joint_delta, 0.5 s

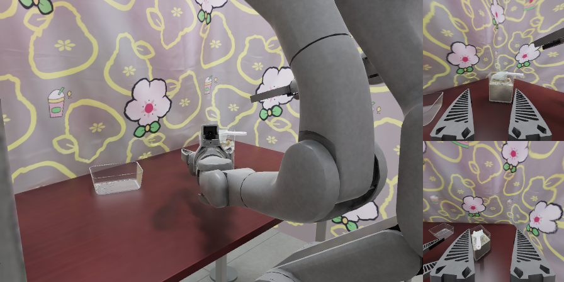R joints -127 4 9 -164 4 -16 6, 348 -267 246, 94 -1 -33, 0 -100 3, 119. L joints 87 11 16 -113 4 -8 -22, 400 -64 107, 73 -67 -14, -67 -74 1, 119. Camera -353 692 438, 67 -69 -27, -72 -70 0

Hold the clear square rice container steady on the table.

R500500500500500500500499 L436494529583503464478499
